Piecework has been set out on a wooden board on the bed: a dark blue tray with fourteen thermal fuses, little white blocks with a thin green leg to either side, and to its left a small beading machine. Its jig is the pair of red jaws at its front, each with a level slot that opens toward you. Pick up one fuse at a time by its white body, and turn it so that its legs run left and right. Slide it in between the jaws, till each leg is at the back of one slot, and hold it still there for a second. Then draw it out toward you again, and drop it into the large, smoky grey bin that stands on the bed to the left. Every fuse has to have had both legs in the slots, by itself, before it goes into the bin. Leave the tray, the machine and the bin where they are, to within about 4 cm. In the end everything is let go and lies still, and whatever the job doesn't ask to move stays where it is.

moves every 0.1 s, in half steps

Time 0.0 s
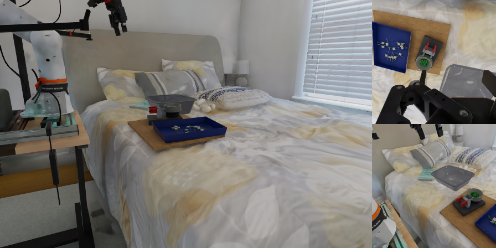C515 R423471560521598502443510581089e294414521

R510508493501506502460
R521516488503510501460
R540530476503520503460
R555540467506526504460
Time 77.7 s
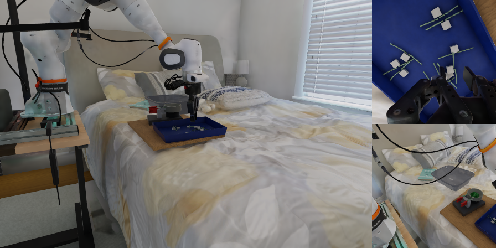C515 R508566525504600503525496597036e410432533

hold
R501502497
R504504498
R504504498
R504504498
R502504499
R502504499
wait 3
R502510499
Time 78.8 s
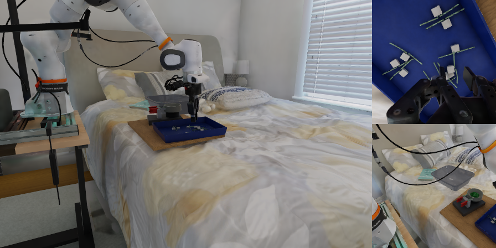C515 R509567524504600503525496597036e410433533

R503518501
R502518499
R503522501
R503520501
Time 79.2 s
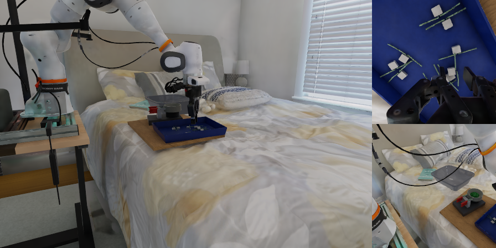C515 R509569525504600503525496597036e411434533

R503520501
R503516501
R502516499
R502516499
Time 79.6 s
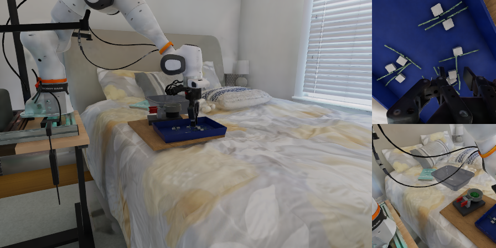C515 R509572525504600503525496597036e412436533

R502514499
R502510499
R502506499
hold
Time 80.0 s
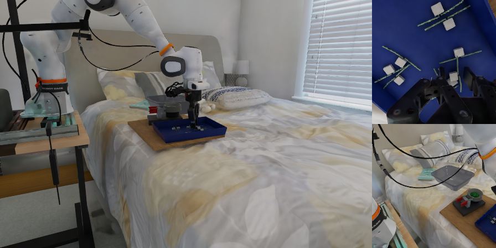C515 R509574525504600503525496597036e413437533

hold
hold
R500498500499500498464
R500498500500500500464
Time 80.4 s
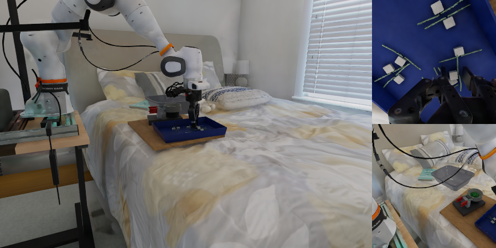C515 R509574525505600503525496597027e413437533

R498498501500500500468
R498500501498500501479
R498500501498500501483
R498500501498500501483
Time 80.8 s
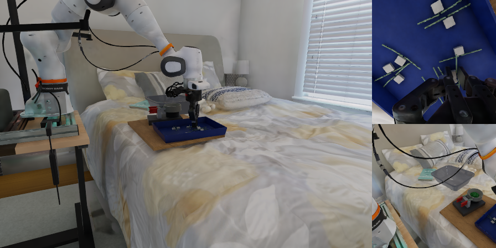C515 R510574525505600503525496597018e413437533

R498500501498500501515
R498498501498500501515
R498498501498500501515
R498498501498500501506
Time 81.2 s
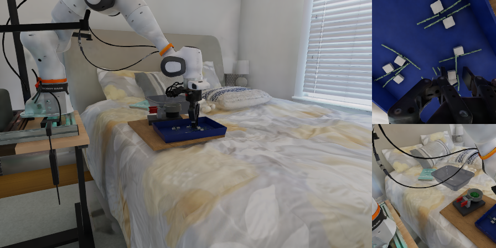C515 R510574525505600503525496597033e413437533

hold
R497498497
R496498495
R498498495
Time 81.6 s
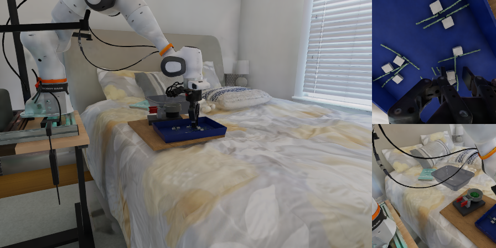C515 R510574525505600503524496597033e413437533

R497498497
hold
hold
hold
hold
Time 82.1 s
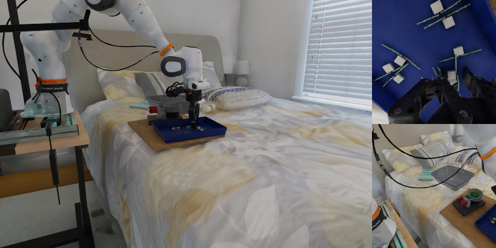C515 R510574525505600502525497597033e413437533

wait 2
R488486499
R480474500
R480460500
R483448501
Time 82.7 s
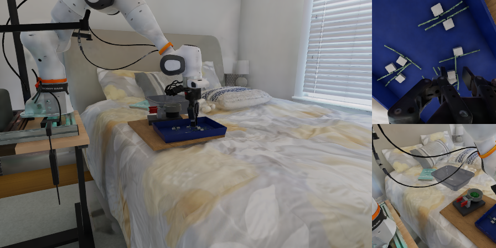C515 R509571525505600502525497597033e412435533

R482432499
R479422496
R476446495
R475472494
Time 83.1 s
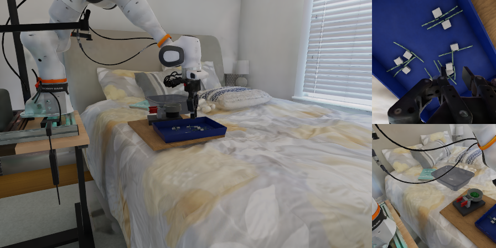C515 R508562524505600502525497597033e408430534

R483500497
R492514501
R502518504
R509518505
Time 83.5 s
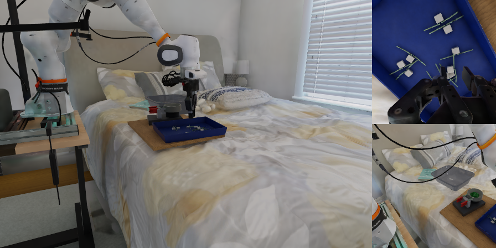C515 R506562524504600502525497597033e408428534

R511516504
R512514503
R512512501
R513510501
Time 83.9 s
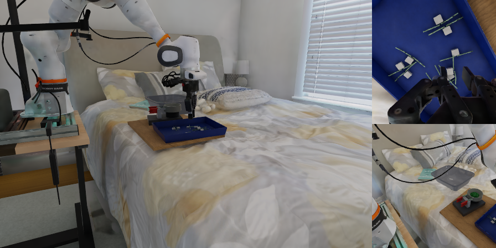C515 R506563524504600502525497597033e408429534

R516514502
R519518503
R521518502
R521516502
R520512500
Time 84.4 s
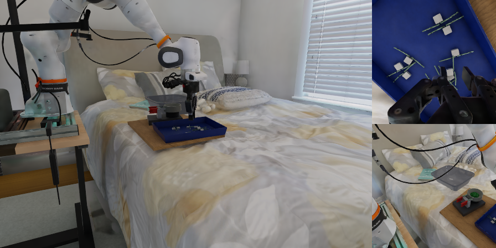C515 R506565524503600502525497597033e409430534

R518510501
R515508500
R515506500
R515506500
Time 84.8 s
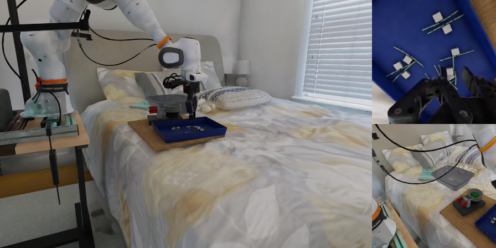C515 R507565524504600502525497597033e409431534

R513506501
R509506500
R505504502
hold
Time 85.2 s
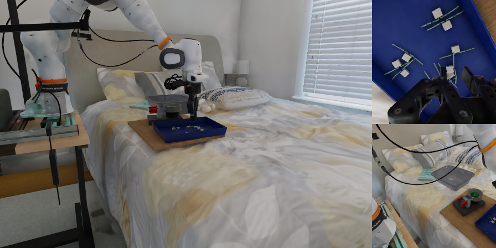C515 R508566524504600502525497597033e410432534

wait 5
R500502500
R500504500
R500504500
R500504500
R500504500
hold
hold
hold
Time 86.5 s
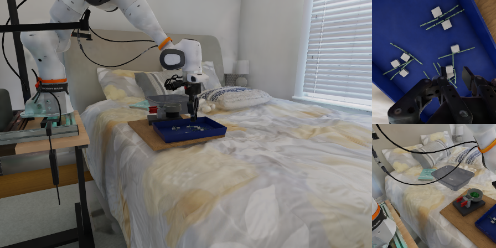C515 R508566525504600502525497597033e410432534

hold
R502510499
R504520498
R504518498
R504522498
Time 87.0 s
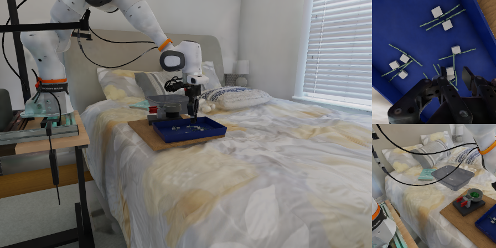C515 R508568525504600502525497597033e411433534

R504520500
R504520500
R504516500
R504516500
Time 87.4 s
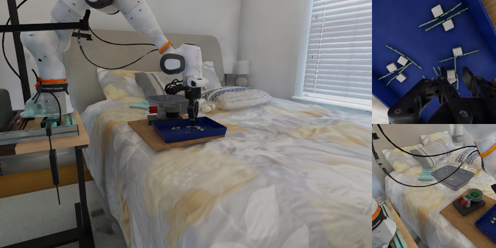C515 R509571525504600502525497597033e412435534

R504516498
R504516498
R504512498
R504508498
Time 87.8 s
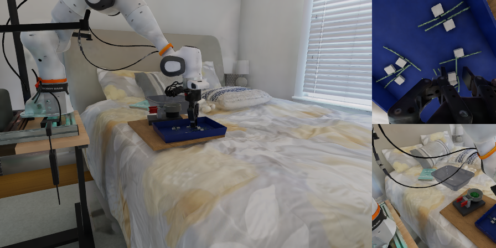C515 R509574525504600502525497597033e413437534

R504502498
hold
hold
hold
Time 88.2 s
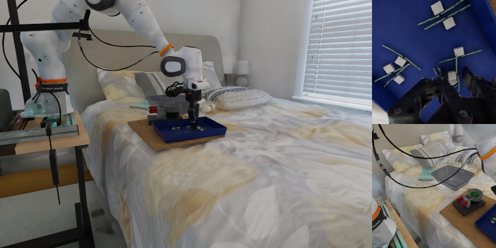C515 R509574525505600502525497597033e413437534

hold
hold
R497500499502500499468
R498500501502500499468
R498500501502500499471
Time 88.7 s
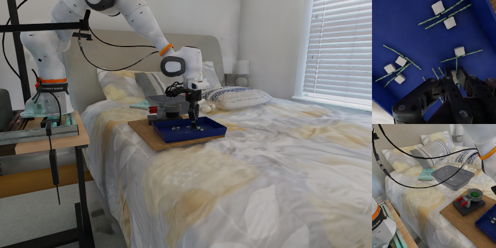C515 R509574524505600502525497597018e413437533

R499500503502500499482
R499500503502500499483
R499500503500500500483
R499500503500500500483
hold
R498500501500500500514
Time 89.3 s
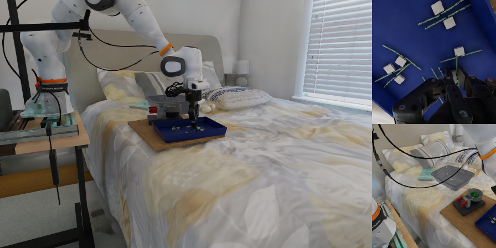C515 R509574524505600502525497597018e413437533

R498500501500500500513
R498500501500500500513
hold
hold
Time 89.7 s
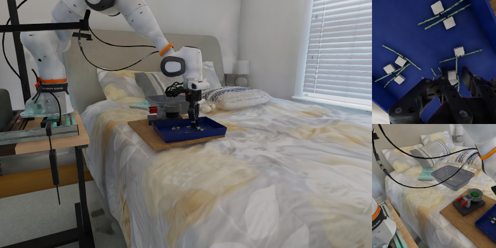C515 R509574524505600502525496597031e413437533

hold
R489488500
R481476502
R481460502
R481444502
R480424500
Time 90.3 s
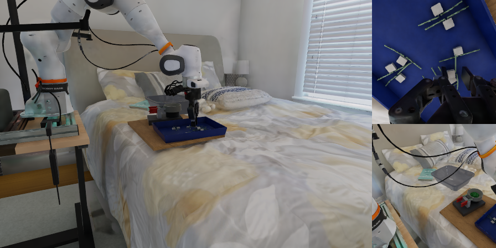C515 R509571524506600502525496597031e412435533

R475410498
R472434495
R466460493
R473486494501500506500
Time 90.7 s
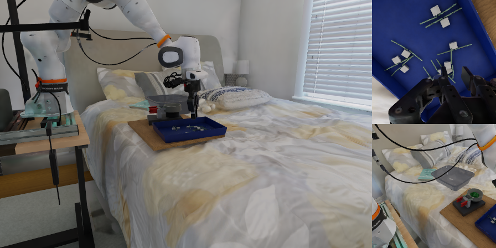C515 R509563525507600503525496597031e408430534

R480502496501500506500
R489506496
R497506497
R497506497
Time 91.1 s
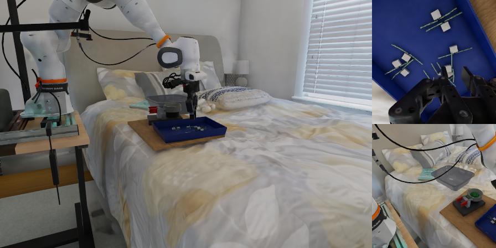C515 R507564525506600503525496597031e408430534

R498504496
R500500496
R500498496
R505502496
R507506497
R507506497
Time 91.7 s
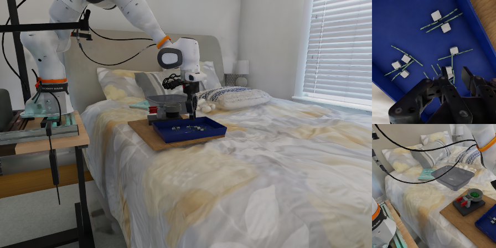C515 R507565525506600503525496597031e409430534

R507508497
R507504497
R507502497
R507500497
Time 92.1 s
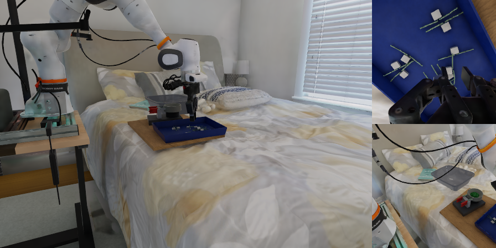C515 R507566525506600503525496597031e409431533

R505500498
R504500498
hold
hold
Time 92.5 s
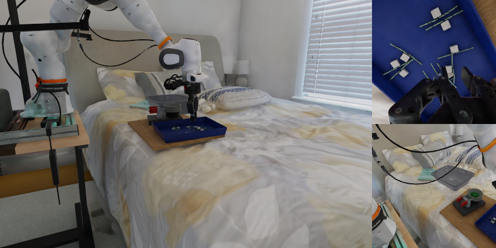C515 R508566525505600503525496597031e410431533

hold
hold
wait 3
R498498501500526500500
R498498501501552502500
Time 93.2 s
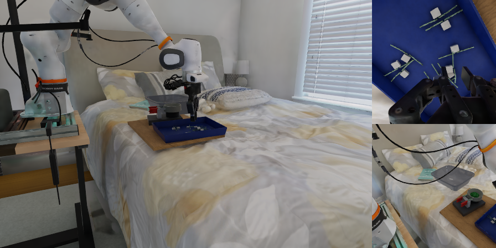C515 R508566524505600503530496595031e410432534

R498498501503574501500
R499498503503584503500
R490496507503578503500
R479494507502570504500
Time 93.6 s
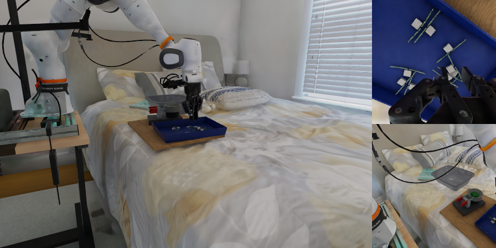C515 R508565525505600503563495577031e410432538

R471490509502564504500
R462488508502562504500
R454484510502560505500
R448480510502560505500
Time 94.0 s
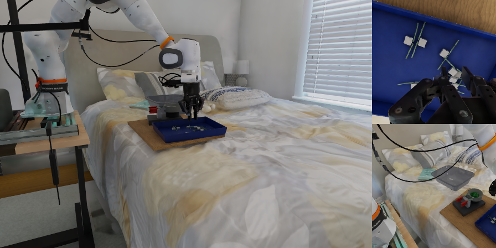C515 R506565526504600502583495555031e410431541

R447476513502560505500
R443476514502560505500
R445480518502560505500
R447486519502560505500
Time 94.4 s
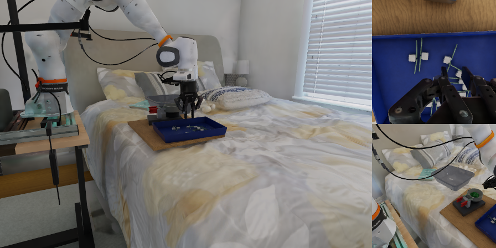C515 R502564527503600502596497529031e408428544

R462496519502548504500
R474504516502536504500
R483508512501526502500
R490512507501520502500
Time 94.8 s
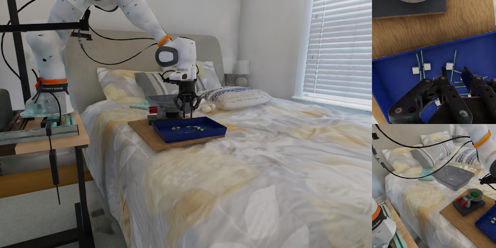C515 R501564530502600503599497513031e407428547

R493516503501518502500
R494514501499514503500
R495512498499510503500
R496508500498508501500
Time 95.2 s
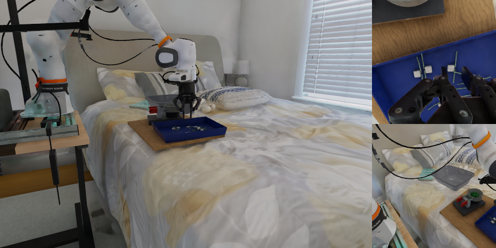C515 R501565531502600503600498508031e407428547

R497506499
R500508500
R502512499
R502514499
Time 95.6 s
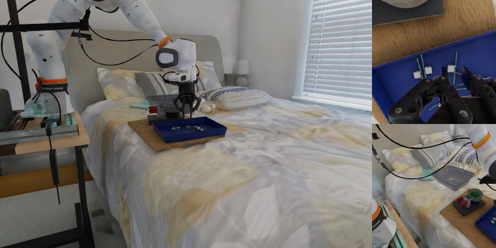C515 R501566531502600502600498507031e408429548

R504514498
R502510499
R502508499
R502504499
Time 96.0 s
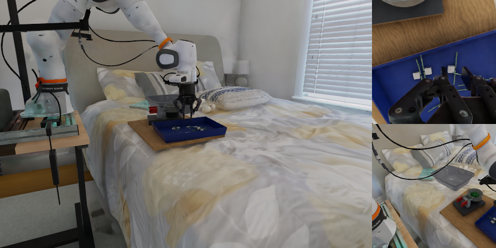C515 R501567531501600502600499507031e408429548

R502504499
hold
hold
hold
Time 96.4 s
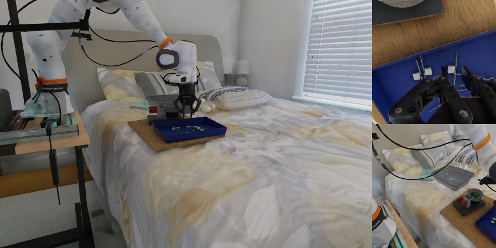C515 R501567531501600502600499506031e409430548

hold
hold
hold
R503502501
R504506500
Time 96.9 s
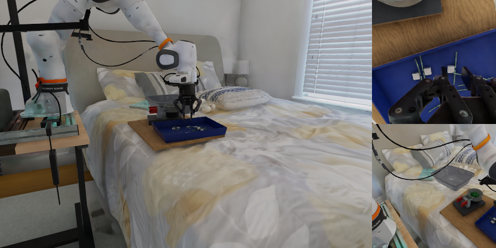C515 R501567530502600502600498506031e409430548

R503506501
R503506501
R503502501
hold
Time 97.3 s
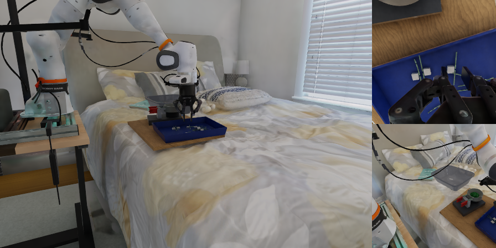C515 R501568530502600502600498506031e409431548

hold
R501510502
R501520502
R501520502
R502524504
R504522505
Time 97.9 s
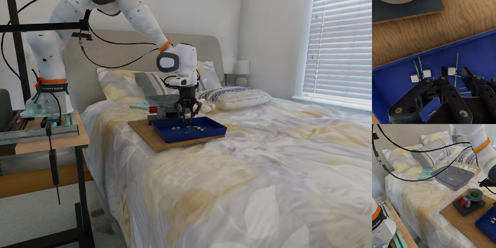C515 R501571530501600501600498505031e410432548

R504522505
R503518503
R503518503
R503518503
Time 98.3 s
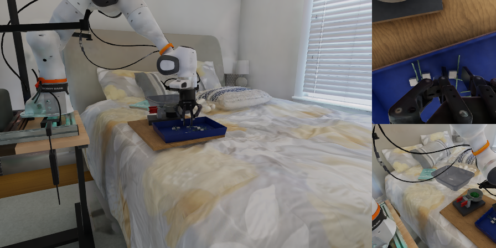C515 R501574530501600501600499505031e411434548

R503518503
R503514503
R503508501
R503504501
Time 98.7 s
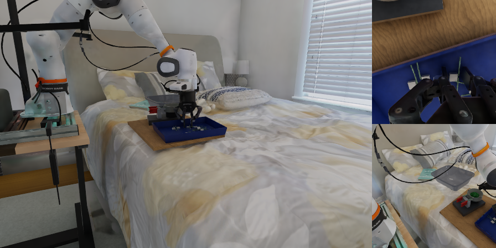C515 R501576531501600501600499505031e412435548

hold
hold
R501500502504498500470
R501500502504498500470
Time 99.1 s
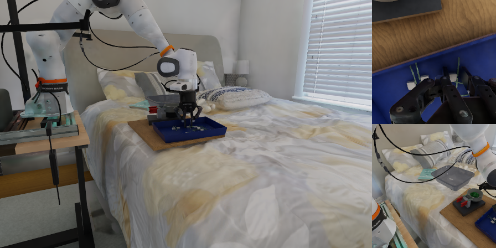C515 R502576531502600502600498505022e412435548

R498500501503498501474
R496500502503498501484
R496500502501498502486
R495500502501498502486
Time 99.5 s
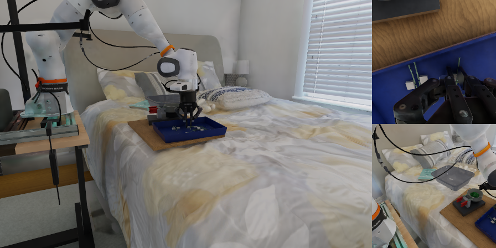C515 R502576531502600502600498505015e412435547

R495500502501498502486
R495500502
R495500502
R495500502
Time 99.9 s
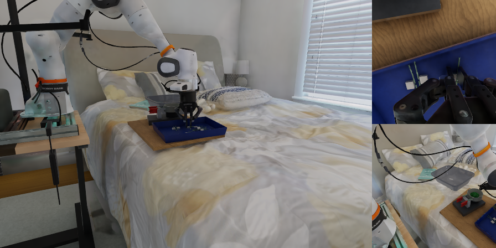C515 R502576531502600503600498506015e412435547

R495500502
R495500502
R495500502
R496500502
R487488501
R478476501
R478456501
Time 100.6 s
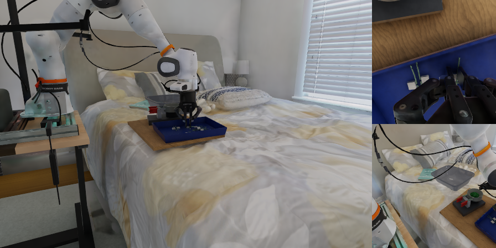C515 R501575531501600503600499506015e412435547

R483436501
R478414501
R471398500497496497490
R443412499497494497490
